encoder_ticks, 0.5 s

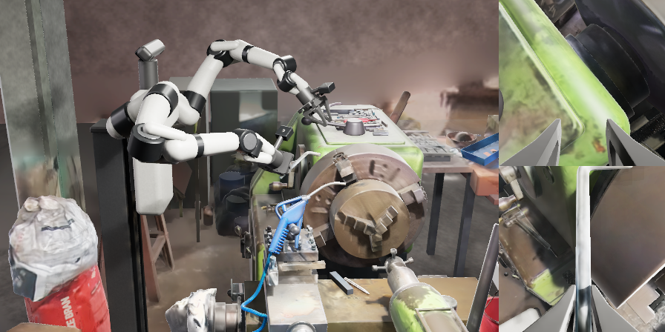R joints -34 76 -37 -136 59 28 -18, 433 -77 -10, 40 72 -57, 87 -50 -2, 11. L joints 34 148 76 -107 132 44 14, 554 146 87, 65 -13 -75, -46 -85 -25, 33. Camera 494 -1751 610, -10 93 -34, 99 11 0
1665,2909,1630,500,2721,2362,1846,11,2433,3731,2911,831,3553,2550,2211,33

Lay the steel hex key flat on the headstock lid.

1608,2687,1606,568,2695,2489,1909,0,2433,3731,2911,831,3553,2550,2211,34
